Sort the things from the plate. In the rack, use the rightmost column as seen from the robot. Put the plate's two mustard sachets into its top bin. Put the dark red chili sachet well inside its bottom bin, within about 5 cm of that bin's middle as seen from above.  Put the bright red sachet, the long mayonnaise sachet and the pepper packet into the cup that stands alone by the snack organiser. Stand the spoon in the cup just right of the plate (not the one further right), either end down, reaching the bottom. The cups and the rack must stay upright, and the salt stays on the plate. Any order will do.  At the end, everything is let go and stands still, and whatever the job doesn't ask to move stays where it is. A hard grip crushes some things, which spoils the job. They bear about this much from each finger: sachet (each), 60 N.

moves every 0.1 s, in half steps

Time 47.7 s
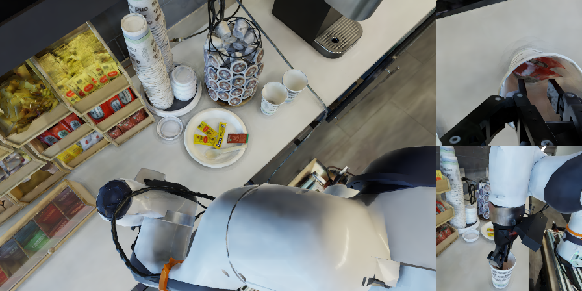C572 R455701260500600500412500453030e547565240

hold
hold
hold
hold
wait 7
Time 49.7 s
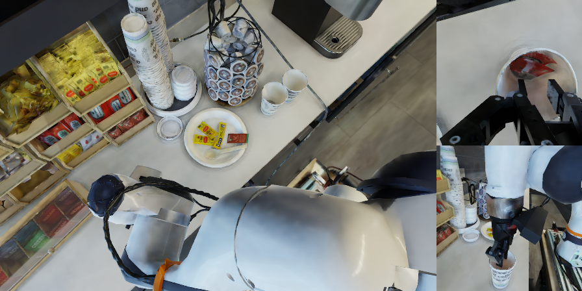C572 R455694261501600498411500454030e551565238

R565400586498510514500
R594432619496514518500
R618476639496524518500
R628510643498530517500
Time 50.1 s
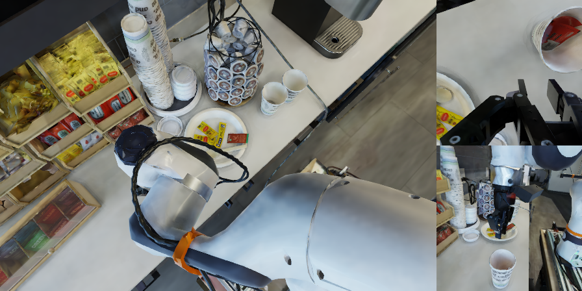C572 R466684279494600495408493462030e564565233

R625532638498538514508
R615544636501546514508
R609552635503552510506
R607558635505554509500
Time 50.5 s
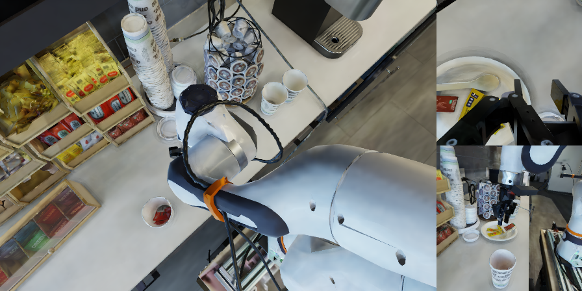C572 R484689300488599496402488485038e566565233

R600564630505554506500
R595572626504552505500
R577580604504546505500
R559586584502540503500
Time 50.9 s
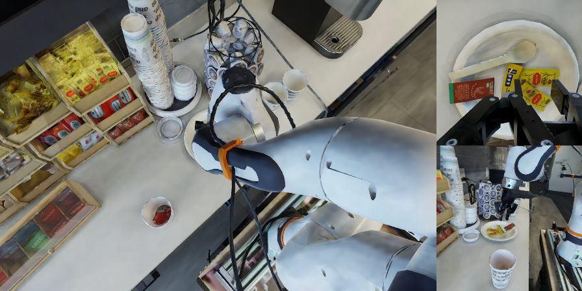C572 R497698318484599500402485511038e561564239

R536580556502528503500
R521570537502520503500
R511546524504512502500
R505526516504506502500
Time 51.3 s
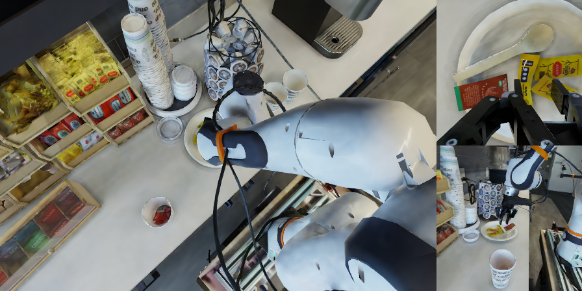C572 R501707322484599501404484521038e555564248

R500510513
R497502510
R497500510
R499500508
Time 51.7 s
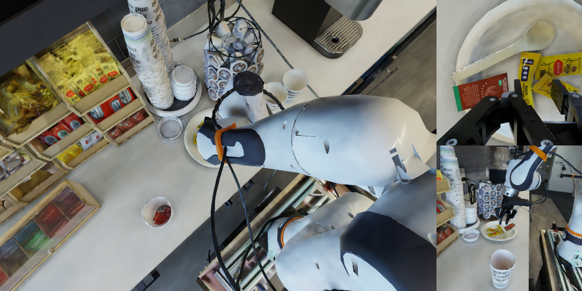C572 R501708323483599502404484522038e554565249

R499502506
hold
hold
R502504496
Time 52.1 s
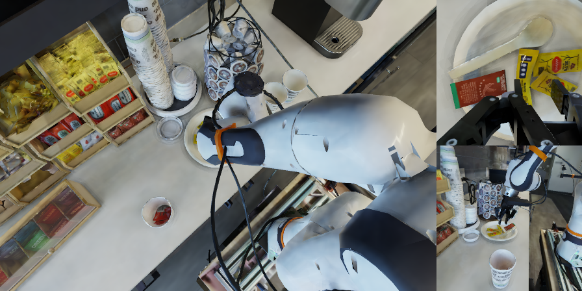C572 R501708324483598503404483522038e554565250

R502502496
R502500496
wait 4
R495520484
R488542469
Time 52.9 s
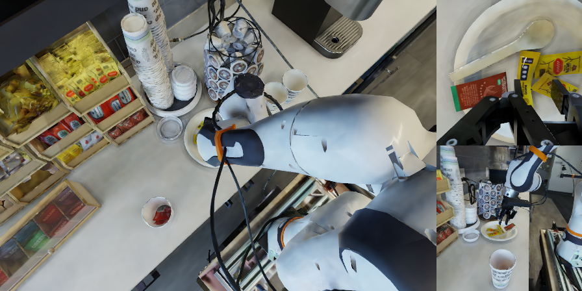C572 R501709323482598504404482522038e553565250

R488550472
R491550482
R493542495
R495538504
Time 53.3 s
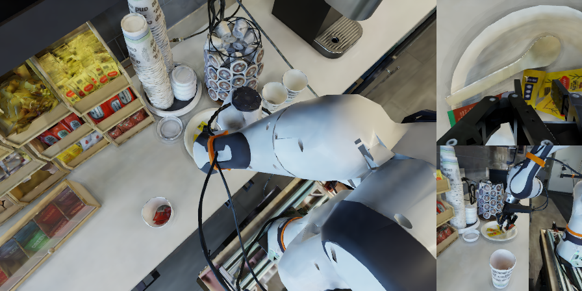C572 R500715319482598504404482522038e549565254

R493530508
R492524509
R490520510
R489518511
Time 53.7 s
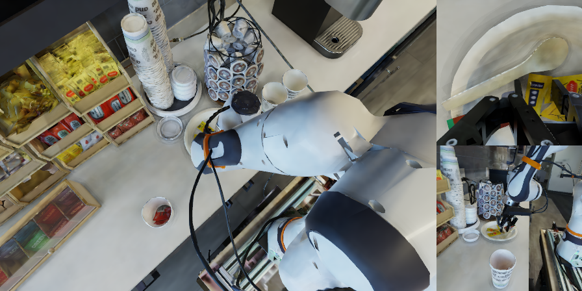C572 R500719319483598504404482522038e546566256

R487516510
R487514510
R487512510
R487508510
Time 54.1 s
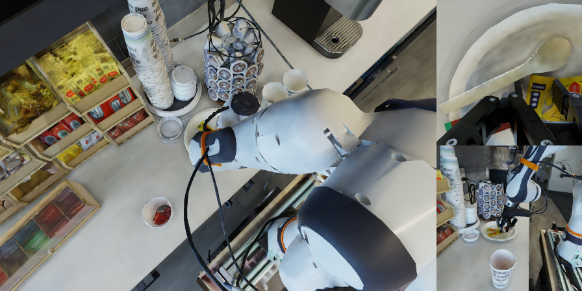C572 R500720319483598504404482522038e544567258

R489506509
R488504507
R488504507
R489504506
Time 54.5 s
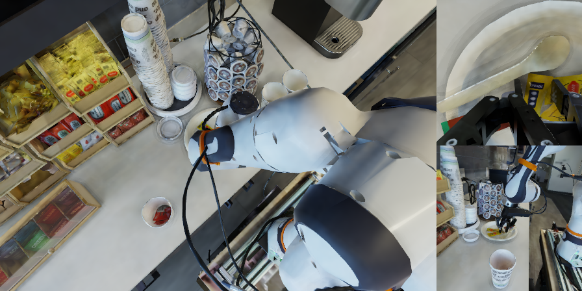C572 R499720320483598504404482522038e544567258

R492504503
R496504501
R499502498499502498461
R500502497499502498461
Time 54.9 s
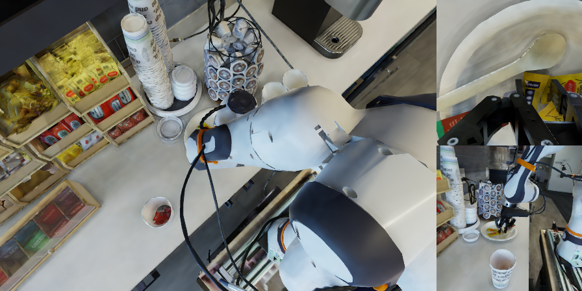C572 R498721320483598504404482522031e543567259

R502502496499502498464
R502502496499502498474
R502502496499502498475
R502502496499502498476
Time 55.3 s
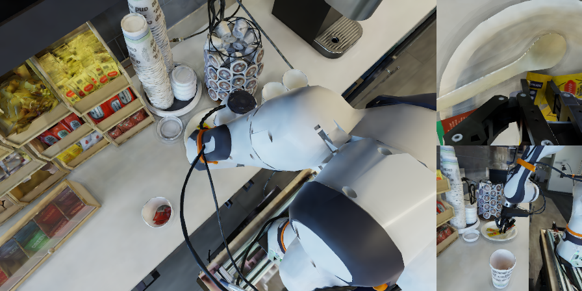C572 R498721320483598504404483522024e543567259

R502502496499500498476
R503500498
hold
R503500498
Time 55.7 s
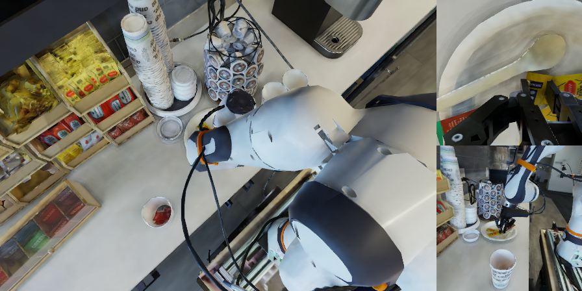C572 R498721320484599504404483522024e543567259

R503500498
R503500498
R503500498
R503500498
R503500498
R503500498
R503500498
R503500498
hold
R503474498
R503450498
R497404490494502502490
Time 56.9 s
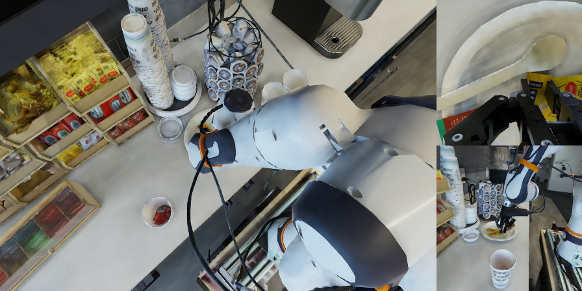C572 R498720320485599502403485521024e544567259

R489360486492502506490
R467338458477502510490
R444332432464500513490
R423346406450498514490
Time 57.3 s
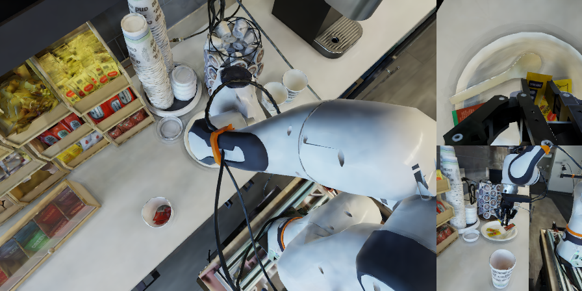C572 R496701312485598486403489524024e557564246

R409366391441498516490
R394382382434498516490
R389394382430496515490
R387402383428496516490
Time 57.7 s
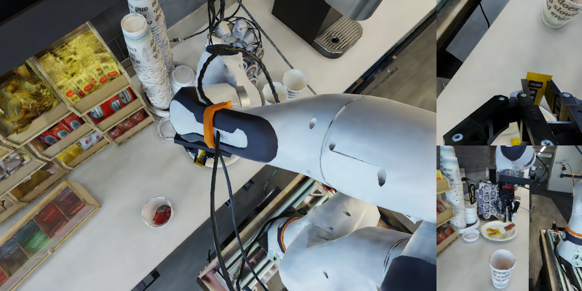C572 R484684292481587454404493525024e561564243

R384410385427498514490
R378426385430498515490
R376438382432498513490
R378454385437498511490
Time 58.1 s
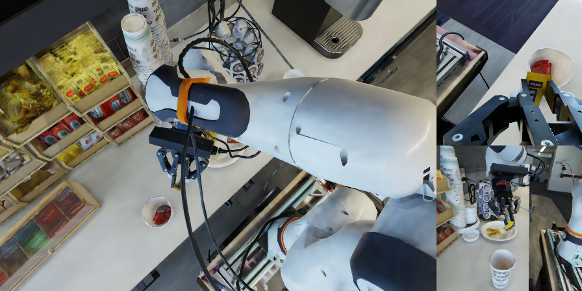C572 R471673272479564426403497526024e553565249

R382468389442498510490
R394480405452498510490
R404488418460498511490
R420490441470500511490
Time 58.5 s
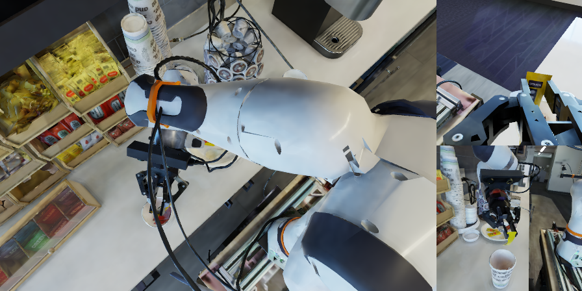C572 R459672256479543412403503524024e543566255

R434490458479500512490
R450488478489502511490
R461486493494502512490
R466484499497502512490
